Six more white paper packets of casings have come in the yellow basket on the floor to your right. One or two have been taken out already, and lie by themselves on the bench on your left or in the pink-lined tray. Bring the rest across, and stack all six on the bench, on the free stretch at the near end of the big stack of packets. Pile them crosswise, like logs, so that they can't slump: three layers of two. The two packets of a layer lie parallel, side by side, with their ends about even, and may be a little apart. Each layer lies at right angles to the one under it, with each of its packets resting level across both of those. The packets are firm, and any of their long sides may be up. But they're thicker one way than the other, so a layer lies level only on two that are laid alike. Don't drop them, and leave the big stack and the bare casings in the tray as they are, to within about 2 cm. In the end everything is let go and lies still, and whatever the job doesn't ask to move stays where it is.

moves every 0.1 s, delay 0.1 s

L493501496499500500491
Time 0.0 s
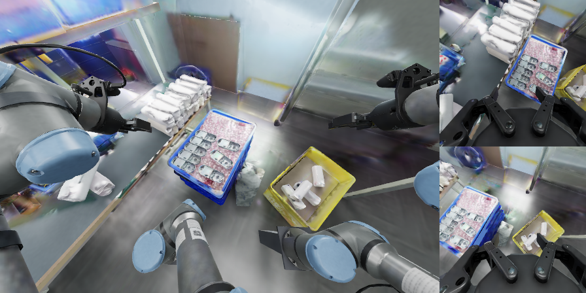C558 R603587321501588548600502495088 L420591324504589546600497498087

L487502492499499500491
L471504484498498500492
L462504478498498500500
L447507469496498500500
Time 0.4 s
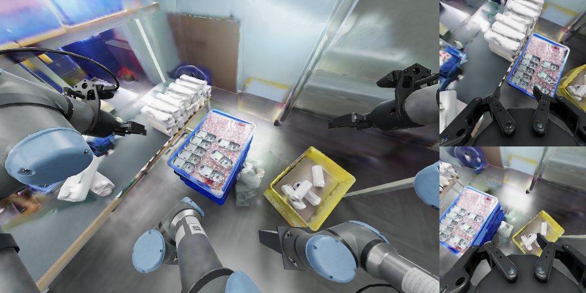C558 R603587321501588548600502495088 L412592320503590543600496500078

L441506465496497501500
L435508463495497501500
L435509463495497501500
L434509462495497501500
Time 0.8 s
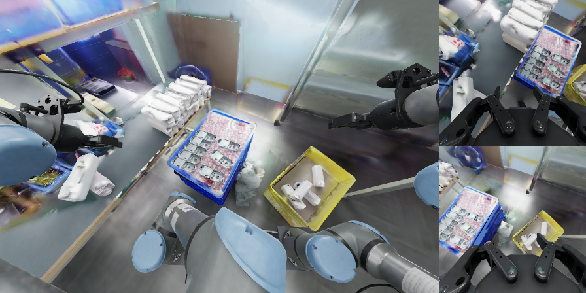C558 R603587321501588548600502495088 L393595308501592539600497503078

L434508461495496501500
L434508462495496500500
L434509462495497500500
L435509462495497500500
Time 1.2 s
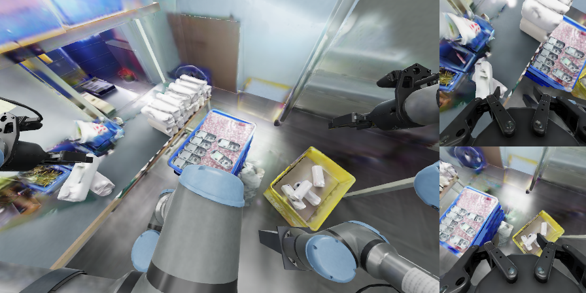C558 R603587321501588548600502495088 L369598295499594533600498508078

L435509462495497501500
L443507467496497501500
L450506471497498501500
L466503480
